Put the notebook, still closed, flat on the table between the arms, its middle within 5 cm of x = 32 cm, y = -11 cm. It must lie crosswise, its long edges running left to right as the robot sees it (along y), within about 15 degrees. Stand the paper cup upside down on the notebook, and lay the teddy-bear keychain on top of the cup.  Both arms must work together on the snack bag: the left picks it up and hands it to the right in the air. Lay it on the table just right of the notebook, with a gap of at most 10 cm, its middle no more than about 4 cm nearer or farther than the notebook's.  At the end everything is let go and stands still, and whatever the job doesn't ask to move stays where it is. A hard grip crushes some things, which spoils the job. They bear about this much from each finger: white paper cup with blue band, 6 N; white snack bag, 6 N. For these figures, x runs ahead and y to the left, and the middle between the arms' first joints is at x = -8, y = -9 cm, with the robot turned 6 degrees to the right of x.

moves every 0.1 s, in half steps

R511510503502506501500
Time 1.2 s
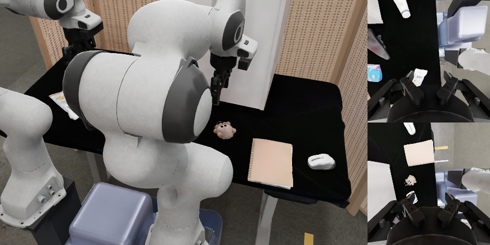C542 R531661463500600501462501407085e486577353 L417664508500600498462498408085e370576401

R522520504502512501500
R546540508507524504500
R563560511508534506500
R563566509508534506500
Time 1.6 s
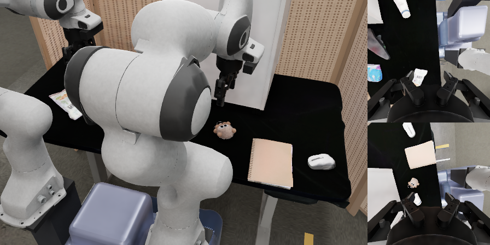C542 R537664464500600505454505411085e487576355 L417664508500600498462498408085e370576401

R565572511507536509500
R566574515509540510500
R560568514508538508500
R566572515508540508500
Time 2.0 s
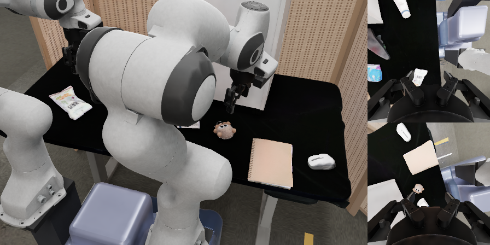C542 R547672466498599511440508421085e489573362 L417664508500600498462498408085e370576401

R568574514508540508500
R562570514507538509500
R566574515507540510500
R569576516509540510500
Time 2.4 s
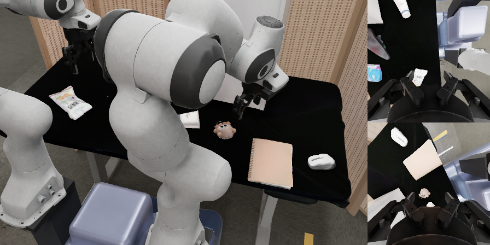C542 R556680468497599516427509433085e494570370 L417664508500600498462498408085e370576401

R566570515508538508500
R570572514507538509500
R573574515507540509500
R571568517506538507500
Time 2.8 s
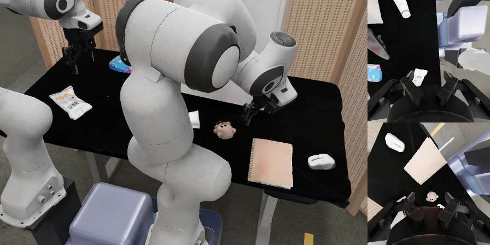C542 R565689469497597523415510447085e501569379 L417664508500600498462498408085e370576401

R574570521506540507500
R575574525506540507500
R570570526506536507500
R569576532506536507500
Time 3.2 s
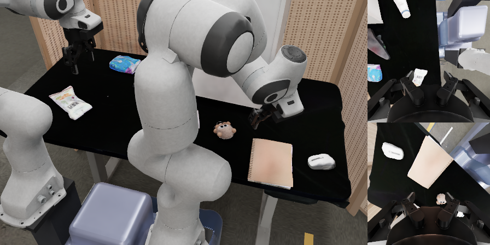C542 R574696471499596527407509464085e507569388 L417664508500600498462498408085e370576401

R569582539508534506500
R565578538505530505500
R564584542505532505500
R563586547505534505500
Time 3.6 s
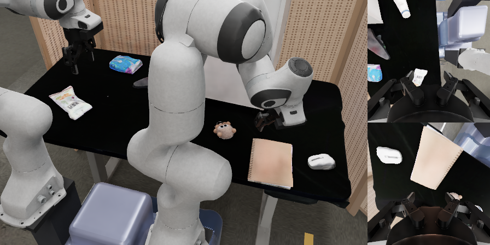C542 R582706476501594533401506484085e515572403 L417664508500600498462498408085e370576401

R557580548505530503500
R551584556505532503500
R545588564507532502500
R540582561507530502500
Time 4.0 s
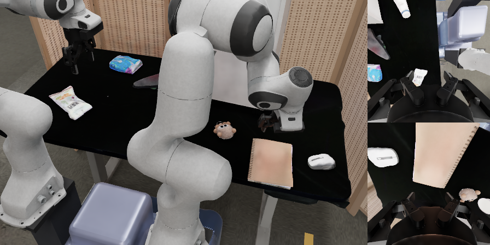C542 R588715483504593537400504502085e521577415 L417664508500600498462498408085e370576401

R537580558505528503500
R533572551505526503500
R531562545505524503500
R526554541504520501500
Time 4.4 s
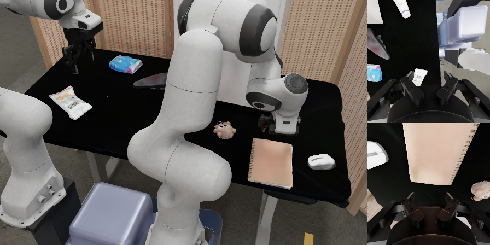C542 R591723490507592539401501515085e526583424 L417664508500600498462498408085e370576401

R524546533502516501500
R520538526502512499500
R516532520502510499500
R516530518502510499500
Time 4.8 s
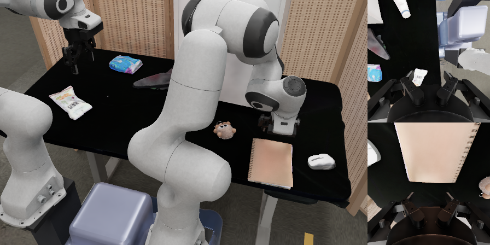C542 R592726494509591540402500521085e528586428 L417664508500600498462498408085e370576401

R513530517502508499500
R513530517502508499500
R513530517502508499500
R512528513499506498500
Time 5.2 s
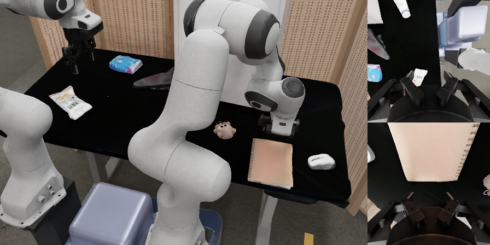C542 R593728496510591541403499525085e529588430 L417664508500600498462498408085e370576401

R510524507
R507520504
R507518502
R507516502
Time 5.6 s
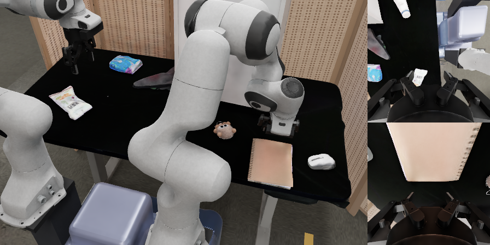C542 R593729496510591541403499526085e530589431 L417664508500600498462498408085e370576401

R507514502
R505514503
R504512501
R502506501
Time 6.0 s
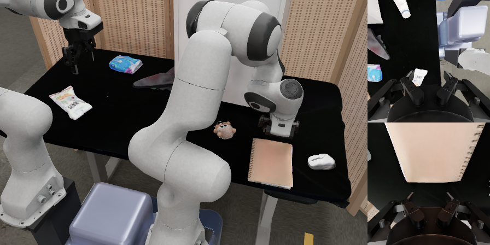C542 R594730497511591540404500526085e531590432 L417664508500600498462498408085e370576401

hold
hold
R500496500
R499496498
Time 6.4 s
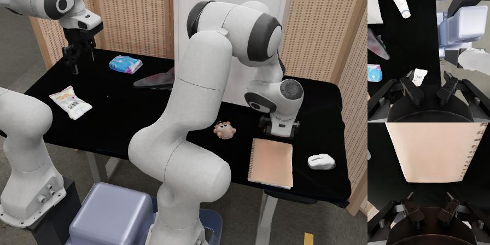C542 R594731497511591540404500526085e531591432 L417664508500600498462498408085e370576401

R498496499
R498496499
R498496499
R498496499
R498496499
R498496499
R498504499
R496510499
R495522495
R494534493
R493534483
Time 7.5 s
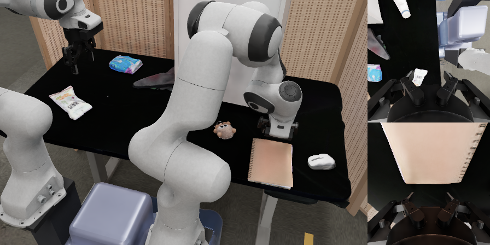C542 R593732496511591541404500526085e531591432 L417664508500600498462498408085e370576401

R495532476
R496524470
R494516464
R489510455
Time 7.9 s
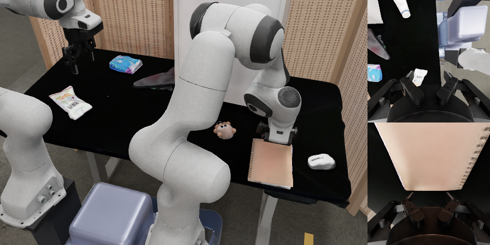C542 R593735493512591541404500527085e533592432 L417664508500600498462498408085e370576401

R484506450498496501500
R484502459
R482504451
R479506446
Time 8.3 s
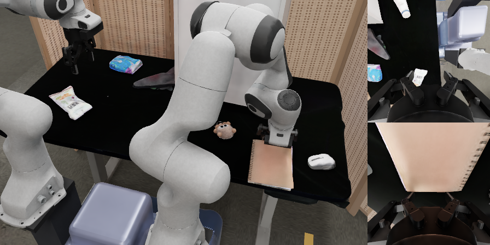C542 R592735490512590541403501526085e533591431 L417664508500600498462498408085e370576401

R478506444
R478508444
R479508448497496505500
R480510450499494504500
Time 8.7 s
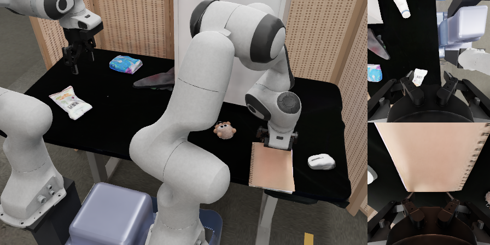C542 R591734487512590541403501526085e532589430 L417664508500600498462498408085e370576401

R480510452499494502500
R480510452499496502500
R479510456497496505500
R481510464497496505500
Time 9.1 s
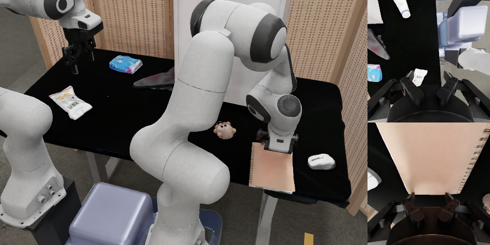C542 R591734483512590541403501525085e532588428 L417664508500600498462498408085e370576401

R482510472497496505500
R483510476
R485510477
R486510479
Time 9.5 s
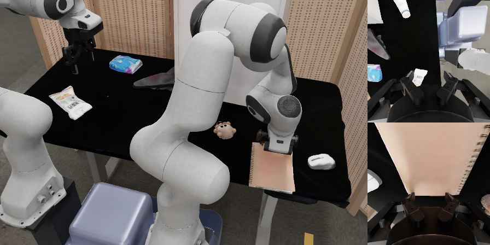C542 R590734482512590541403501525085e532588428 L417664508500600498462498408085e370576401

R486510481
R489510482
R492508488
R493508490
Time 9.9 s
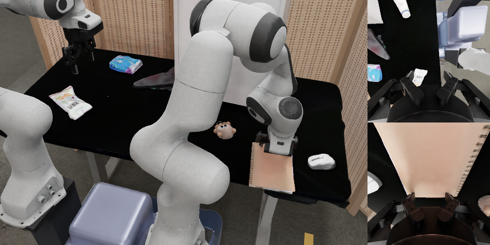C542 R589735480510590541403500523085e532587427 L417664508500600498462498408085e370576401

R494508493
R496508495
R497508497
R497508497
R498508499
R498508499
R498508499
R498508499
R498508499
R498508499
R498508499
R498500499501496498500 L506504500
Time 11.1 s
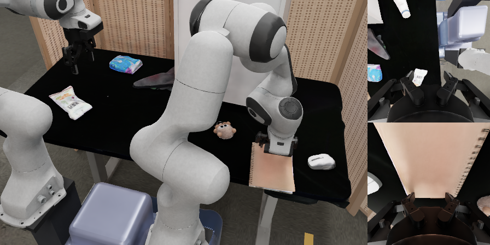C542 R589735480510591541403500523085e532587427 L417664508500600498462498408085e370576401

R498492501505492495500 L513506501499498496500
R499472502513480486500 L530516502498496492500
R502450506519472478500 L549526503499494488500
R503432503523466473500 L569540503496490485500
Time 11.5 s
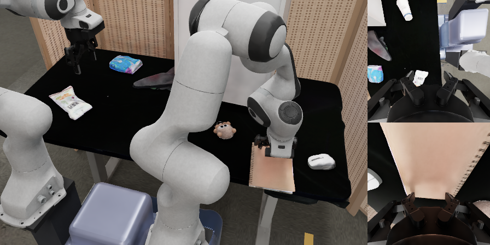C542 R587734478509589545401504512085e531585424 L420665509504600498463500407085e371576403

R505416503527464470500 L582552504495488483500
R505410496531462469492 L590558504493486483500
R504412486533462468492 L592560503493486483500
R501422473534462467494 L592560503493486483500
